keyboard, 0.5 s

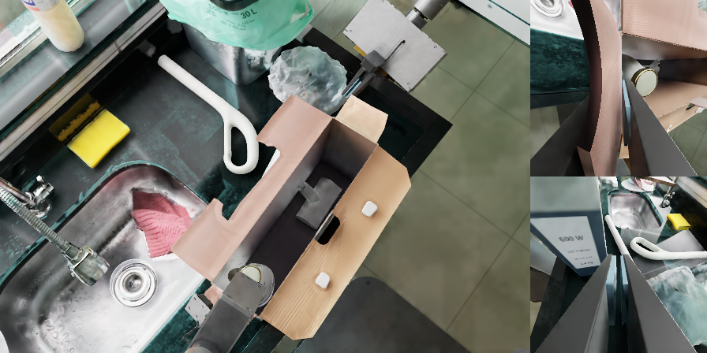R 153 764 425, -60 62 -51, -69 -7 72, 3. L -43 734 58, 18 87 45, 51 -48 72, 9. Camera 940, 0 94 33, 100 0 0

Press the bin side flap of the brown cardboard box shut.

R> d3 r5 s1 k2 e1 x1 L> x6
